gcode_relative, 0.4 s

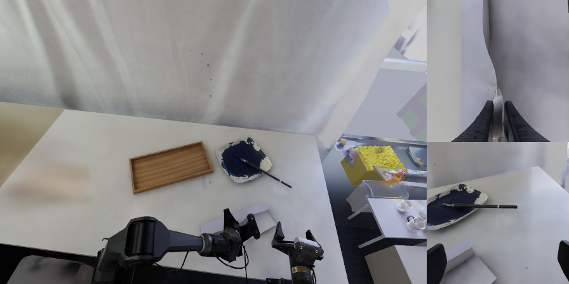R 179 -306 156, 96 -6 -28, -10 -98 -15, 100. L 197 -107 69, 53 -11 -84, -80 -39 -45, 8. Camera -81 -26 922, 63 4 -78, 10 -99 3

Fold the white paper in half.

T2 G91 G1 X-11.7 Y-5.7 Z-23.0 A-2.3 B4.4 C0.2 S0.0
